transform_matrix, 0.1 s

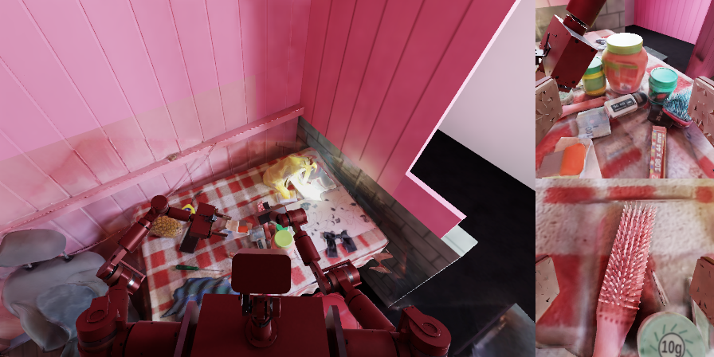R 631 20 70, 60 31 -74, 45 -89 0, 74. L 471 178 197, -8 -95 -31, -100 8 -1, 73. Camera -80 -17 1224, 63 2 -78, 3 -100 0
right matrix: 0.657 0.451 0.604 0.631 0.332 -0.893 0.306 0.020 0.677 -0.001 -0.736 0.070; gripper: 0.074
left matrix: -0.033 -0.997 -0.075 0.471 -0.309 0.082 -0.947 0.178 0.950 -0.008 -0.311 0.197; gripper: 0.073

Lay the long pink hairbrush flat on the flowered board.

right matrix: 0.657 0.451 0.604 0.632 0.332 -0.893 0.306 0.021 0.677 -0.001 -0.736 0.067; gripper: 0.052
left matrix: -0.029 -0.997 -0.078 0.473 -0.312 0.083 -0.946 0.179 0.950 -0.003 -0.313 0.198; gripper: 0.074
